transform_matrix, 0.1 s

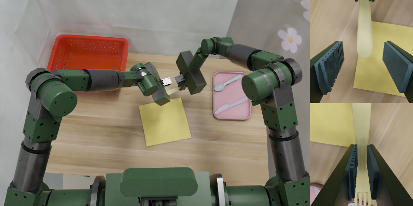R 466 -115 126, -7 20 -98, 94 34 0, 12. L 440 -39 137, 13 -33 -93, -94 -35 -1, 47. Camera 1 14 1176, 35 -1 -94, -2 -100 0
right matrix: -0.337 0.939 -0.070 0.466 0.918 0.344 0.197 -0.115 0.209 0.002 -0.978 0.126; gripper: 0.012
left matrix: 0.323 -0.937 0.130 0.440 -0.876 -0.348 -0.335 -0.039 0.359 -0.006 -0.933 0.137; gripper: 0.047

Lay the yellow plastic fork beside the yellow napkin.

right gripper: 0.000
left matrix: 0.321 -0.938 0.131 0.440 -0.876 -0.347 -0.335 -0.040 0.360 -0.007 -0.933 0.133; gripper: 0.046
